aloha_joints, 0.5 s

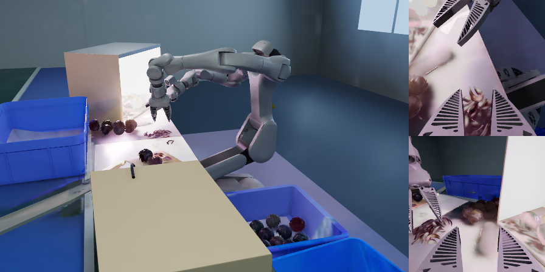R joints -119 -55 36 -135 64 -37 7, 539 -253 95, 84 43 -34, 45 -89 -1, 84. L joints -22 18 112 -67 -54 16 -71, 528 -82 72, -17 -44 -88, -93 36 0, 65. Camera 954 1751 657, -32 -88 -34, -94 34 0
[-0.384, 0.307, 1.948, -1.166, -0.937, 0.284, -1.234, 0.54, -2.085, -0.953, 0.629, -2.364, 1.116, -0.638, 0.126, 0.70]

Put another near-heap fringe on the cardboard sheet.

[-0.381, 0.290, 1.950, -1.147, -0.933, 0.269, -1.241, 0.55, -2.085, -0.953, 0.629, -2.364, 1.116, -0.638, 0.126, 0.71]
